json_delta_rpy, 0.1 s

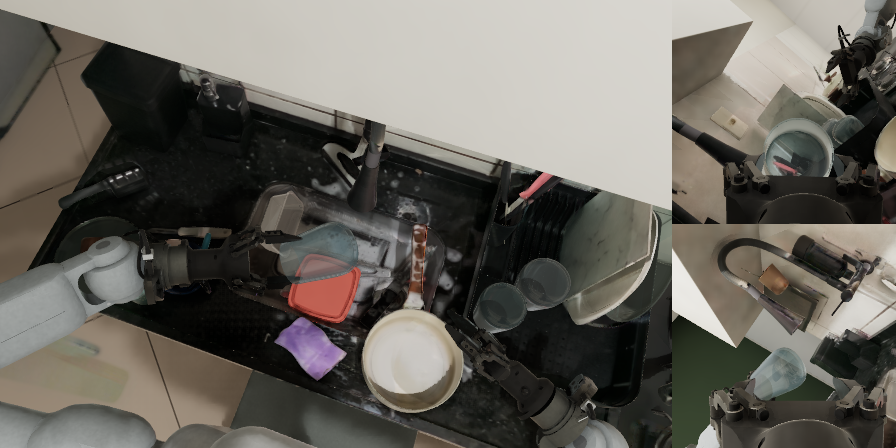R 367 -166 275, 37 92 14, 51 -7 -86, 89. L 369 103 316, 42 -90 -11, -61 -20 -76, 77. Camera 127 -51 1164, 35 13 -93, 34 -94 0

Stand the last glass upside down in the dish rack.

{"right": {"position": {"x": -2.3, "y": 13.1, "z": 7.4}, "rotation": {"roll": 3.3, "pitch": 3.2, "yaw": 3.9}, "grip": 1.00}, "left": {"position": {"x": 0.6, "y": -24.8, "z": 4.2}, "rotation": {"roll": -1.6, "pitch": -4.5, "yaw": -3.0}, "grip": 0.56}}
